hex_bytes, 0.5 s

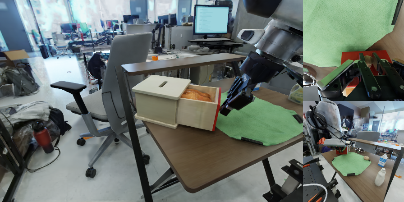R 211 222 374, -34 93 16, -40 1 -92, 23. Camera 281, -1 46 89, 100 2 0

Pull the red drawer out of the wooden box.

8248197EF809805828FFF
